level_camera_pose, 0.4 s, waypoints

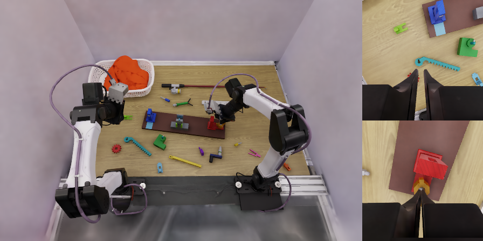R 201 870 482, -49 87 -7, -14 0 99, 0. L -250 727 429, 25 77 59, 92 0 -38, 10. Camera 938, 0 87 49, 100 -1 0
R550718371451587493486500599000 L437682357525577559592500462010

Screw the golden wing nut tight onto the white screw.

R551718370452587493487501599000
